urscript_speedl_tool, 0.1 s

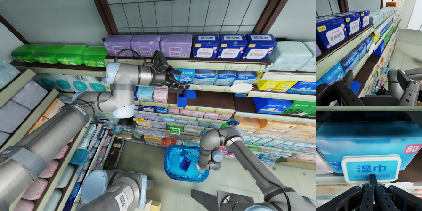R 424 1269 405, 14 64 76, 98 0 -19, 0. L 84 383 384, 89 41 23, 25 0 -97, 87. Camera 765, -8 83 55, 100 10 0

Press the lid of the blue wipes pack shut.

speedl(in_tool([0.012, 0.001, 0.028, 0.00, 0.00, 0.00]), a=5) # right
rq_move(255) # right
speedl(in_tool([0.000, 0.000, 0.000, 0.00, 0.00, 0.00]), a=5) # left
rq_move(0) # left
